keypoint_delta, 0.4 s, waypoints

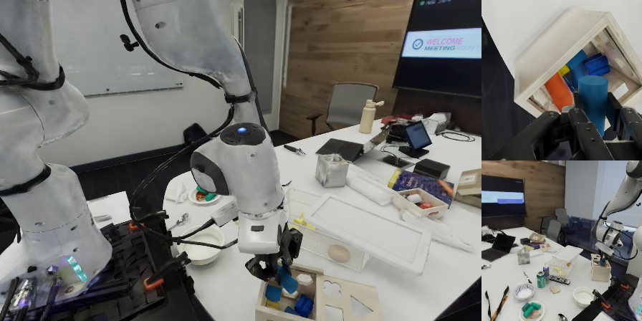R 87 447 352, 24 97 4, 82 -23 52, 28. Camera 628, 0 43 90, 100 1 0

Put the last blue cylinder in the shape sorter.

R517504499528492514482504486
